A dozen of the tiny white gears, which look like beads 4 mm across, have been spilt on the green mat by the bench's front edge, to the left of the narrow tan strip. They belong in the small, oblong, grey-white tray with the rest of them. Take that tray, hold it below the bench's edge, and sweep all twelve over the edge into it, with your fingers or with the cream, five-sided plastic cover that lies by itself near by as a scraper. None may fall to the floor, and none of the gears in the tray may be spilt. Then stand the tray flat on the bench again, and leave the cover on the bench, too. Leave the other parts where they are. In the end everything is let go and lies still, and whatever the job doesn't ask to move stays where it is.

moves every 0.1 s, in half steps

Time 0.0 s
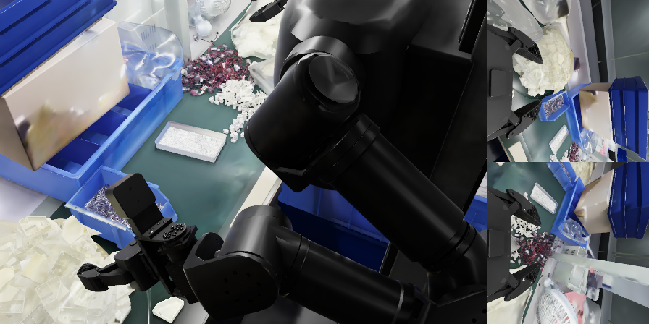C545 R500679567419559506504497600093e578673492 L444679378437557552565503576093e566641331

R492508486 L502506501498508499500
R486514473500504500500 L506514501498514499500
R472530444498508499489e523502453 L510530499494528499495e478452439
R461538424497508498489e530500436 L518542501493538496495e461444424
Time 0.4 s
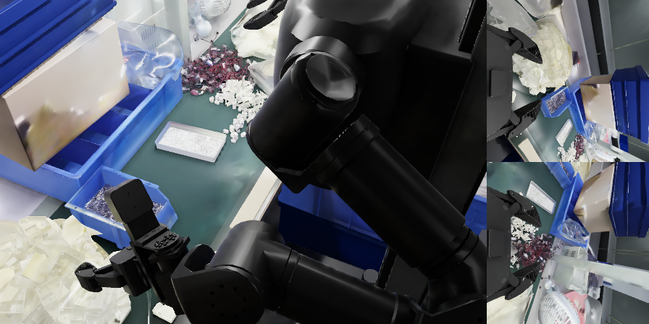C545 R496683561420559510510497599088e580673485 L445681379445558560576505565091e562636324

R451552397496508495480 L523556500490550494490
R444556389498510496485 L524560498490556494492
R441558378497510498480e567480449 L524564498490558494489
R444560377495510497486e560478461 L523564500489558496492
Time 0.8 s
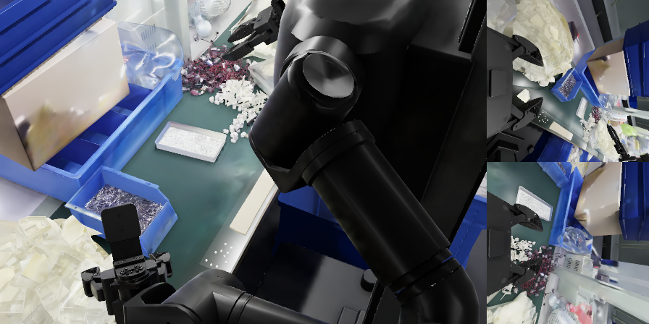C545 R485694541422561517520498598066e588672472 L450693380475564572596506528081e547630311

R445560376496508495481 L522562501489560496489
R443558379495508497487 L522560501489560496492
R442560376494508499481 L521562500489560496490
R445562380495508497486 L521562500491560495493
